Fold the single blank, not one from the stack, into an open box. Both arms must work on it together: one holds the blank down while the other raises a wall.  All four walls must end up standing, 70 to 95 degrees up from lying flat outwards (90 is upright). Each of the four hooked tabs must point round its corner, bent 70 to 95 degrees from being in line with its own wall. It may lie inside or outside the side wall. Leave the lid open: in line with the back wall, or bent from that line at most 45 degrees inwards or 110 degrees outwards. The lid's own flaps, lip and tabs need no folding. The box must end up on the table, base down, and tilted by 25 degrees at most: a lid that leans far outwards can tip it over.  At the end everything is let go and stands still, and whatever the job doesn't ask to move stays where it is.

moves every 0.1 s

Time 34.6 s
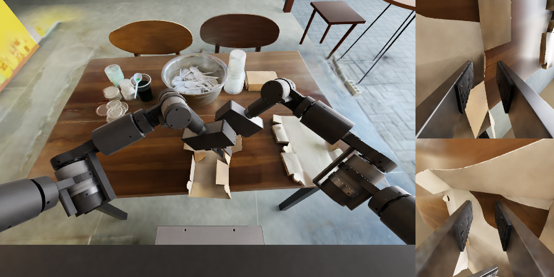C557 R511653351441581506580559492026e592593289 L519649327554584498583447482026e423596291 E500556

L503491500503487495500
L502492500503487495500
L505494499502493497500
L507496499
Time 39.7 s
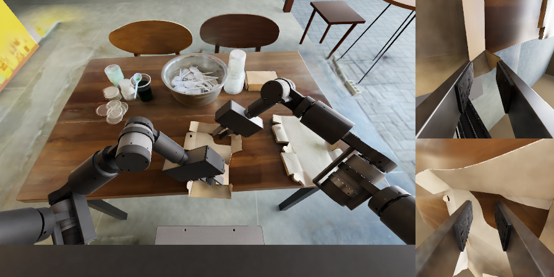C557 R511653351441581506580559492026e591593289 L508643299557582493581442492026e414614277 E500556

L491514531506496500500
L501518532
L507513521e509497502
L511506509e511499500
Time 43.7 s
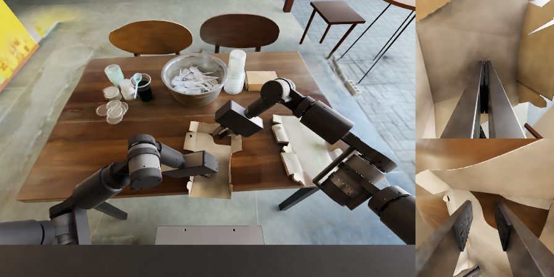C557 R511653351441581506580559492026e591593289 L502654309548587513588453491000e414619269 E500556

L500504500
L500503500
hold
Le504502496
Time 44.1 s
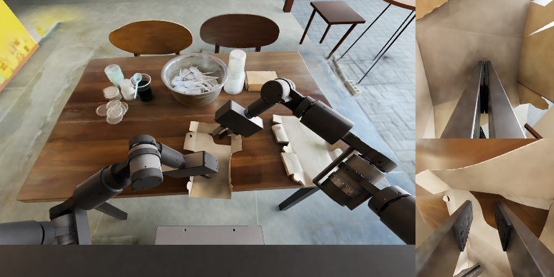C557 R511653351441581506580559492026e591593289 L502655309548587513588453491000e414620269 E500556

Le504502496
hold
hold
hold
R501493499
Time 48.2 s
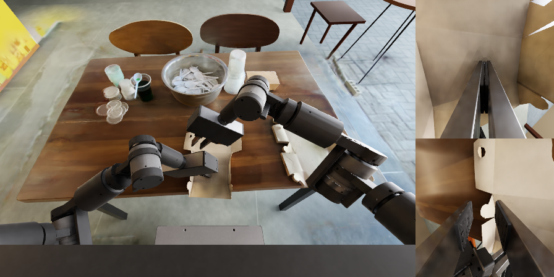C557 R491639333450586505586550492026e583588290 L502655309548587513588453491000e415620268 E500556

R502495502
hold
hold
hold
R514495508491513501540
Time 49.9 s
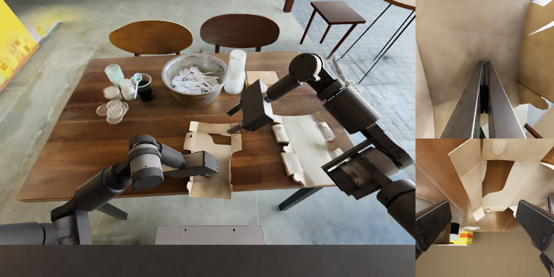C557 R522637354438579505493500400080e598591291 L502655309548587513588453491000e415620268 E500556

R496520503498503500500
R492521501
R492521501
R492521501
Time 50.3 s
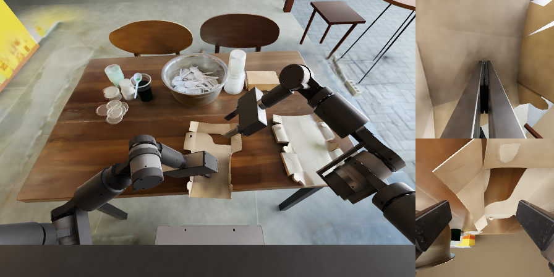C557 R519646355438579505491499400080e595592290 L502655309548587513588453491000e415620268 E500556

R492520501
R495511500
R499502500
hold
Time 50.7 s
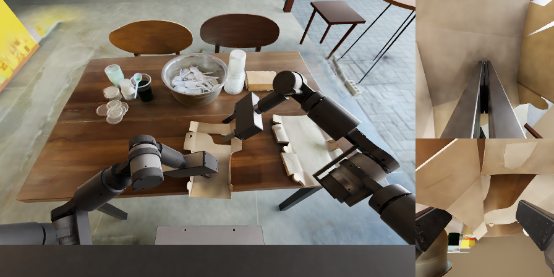C557 R518651355438579504491499400080e593593289 L502655309548587513588453491000e415620268 E500556

hold
R500499500500500500460
R500499500500500500460
R499498500500500500460
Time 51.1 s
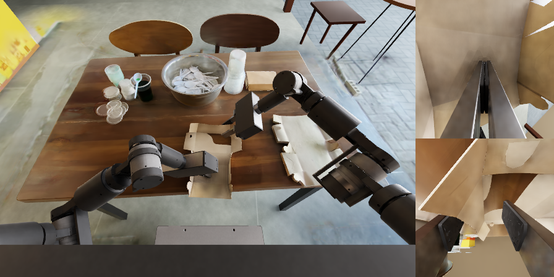C557 R518651355438579505491499400035e593593289 L502655309548587513588453491000e415620268 E500556

R500498500500500500460
R500498500500500500473
R500498500500500500493
R500498500
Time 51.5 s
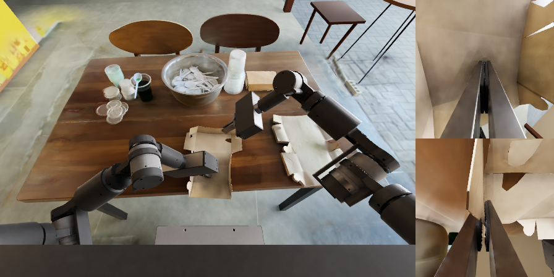C557 R518650355439579505491499400002e593593289 L502655309548587513588453491000e415620268 E500556

hold
hold
hold
R500493500
R500487499
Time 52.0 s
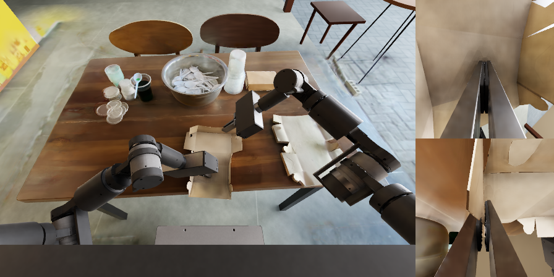C557 R518648355439579505491499400002e594592290 L502655309548587513588453491000e415620268 E500556

R500480497
R500474496
R500469492
R499465488
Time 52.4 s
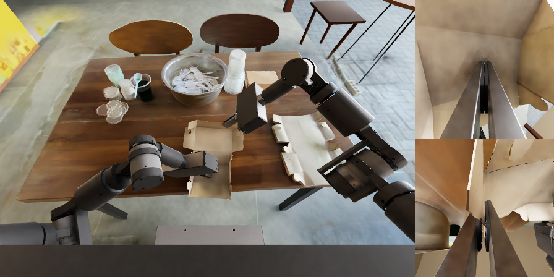C557 R518636352439579505491499400002e597591291 L502655309548587513588453491000e415620268 E500556

R499465483
R499465478
R499469473
R499473471
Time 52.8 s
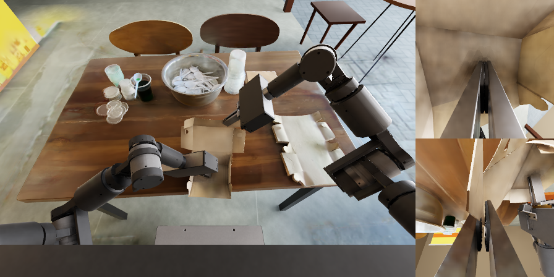C557 R516622341439579504492499400002e600591290 L502655310548587513588453491000e415620268 E500556

R498478470
R498482469
R499488473e495512493
R499493478e492513493
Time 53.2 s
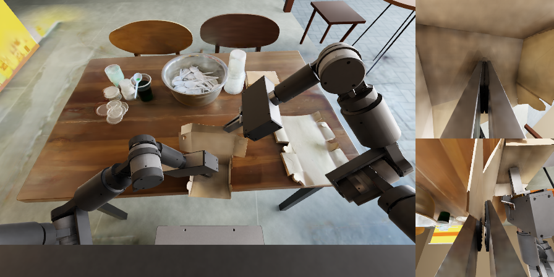C557 R516615329439579505491499400002e601595288 L502654310548587513588453491000e415620268 E500556

R498495482
R499497487
R500499494
hold
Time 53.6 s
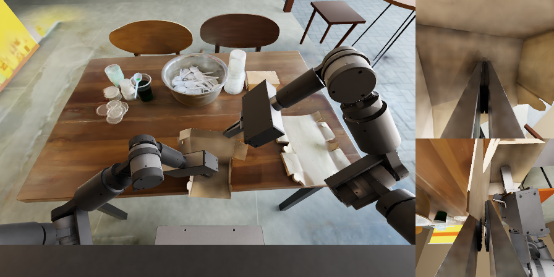C557 R515614324439579504491499400002e600597287 L502654310548587513588453491000e415620268 E500556

R500500500501500500529
R500500500501500500529
R500500500500500500511
hold
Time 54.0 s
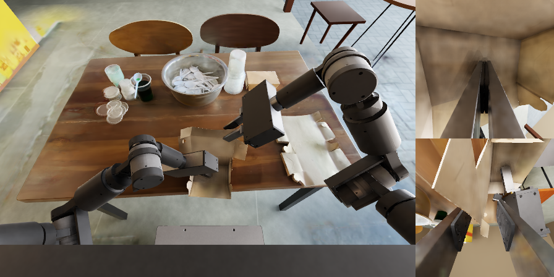C557 R515614324439579505491499400030e600597287 L502654310548587513588453491000e415620268 E500556

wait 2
R505493500
R511486500
R517479499
R520473499
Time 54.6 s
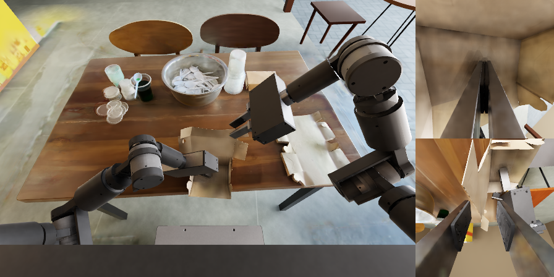C557 R520607324439579505491499400030e602595288 L502654310548587513588453491000e415620268 E500556

R512484500e498495504
R503496500e495501500
hold
hold
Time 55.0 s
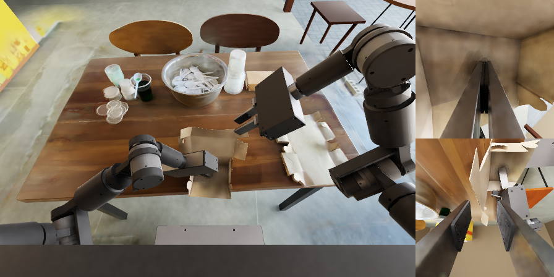C557 R522604324438579505491499400030e602594289 L502655310548587513588453491000e415620268 E500556

hold
hold
L500501500
L500502500
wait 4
R500501494500500500470
R500502488500500500470
R499505472500500501493
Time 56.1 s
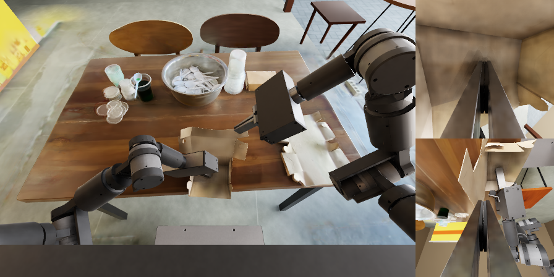C557 R522605320438578505491499400000e602596287 L502655310548587513588452491000e415620268 E500556

R498508459500500502500
R496515459501499502500
R494519462502499503500e496531472
R491527467504498503500e497535464
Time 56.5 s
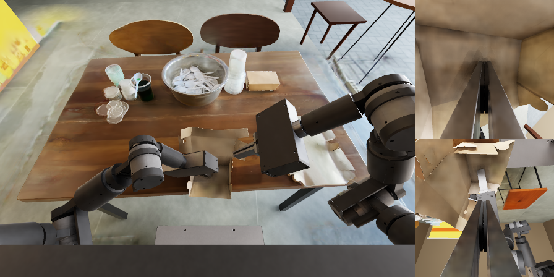C557 R520612303435576507492502400000e601609276 L503655310548586513588452491000e415620268 E500556

R488531471507497503500
R486537472508497503500
R485542472508497504500
R487542475507498502500
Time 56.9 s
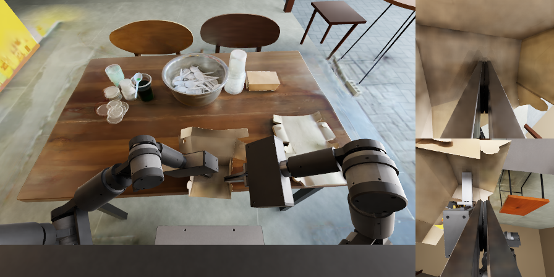C557 R514629291432572513498516401000e594624249 L503655310548586513587452491000e415620268 E500556

R487541474503501502500e464516409
R490540481505501501500
R492541484506501500500
R493544487508500499500
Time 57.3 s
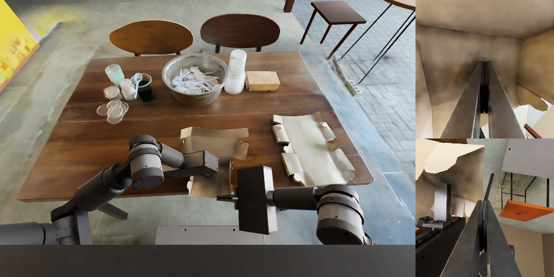C557 R509646284431569521497526403000e590628219 L503655310548586513587452491000e415620268 E500556

R493545492510500499500e530495461
R495532495508500500500e523496476
R498518498505500500500
R500509504
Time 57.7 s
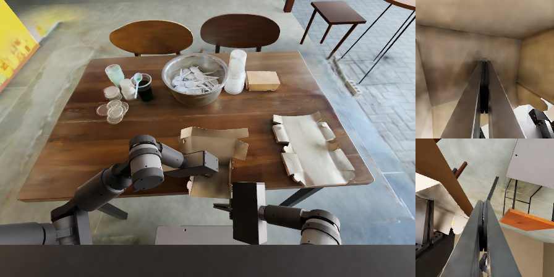C557 R507658283431567528497535406000e598627209 L503655310548586513587452491000e415620268 E500556

R501504507
R500501508
R500500508
R501496507
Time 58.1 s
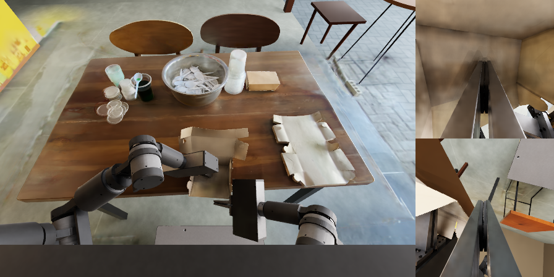C557 R508659286432568528497535407000e598627212 L503655310548586513587452491000e415620268 E500556

R501493505
R500490504
R500489504
R500489505
